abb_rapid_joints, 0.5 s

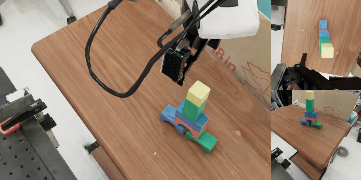R joints 9 11 -15 -118 2 129 69, 576 -61 237, 0 0 -100, 97 26 0, 88. Camera 303 -286 731, 29 42 -86, 82 -57 0
MoveAbsJ [8.6,10.5,-14.9,-117.8,1.8,128.7,68.6], vmax, fine, tool0;
g_MoveTo 88.0;

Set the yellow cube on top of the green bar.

Stop;
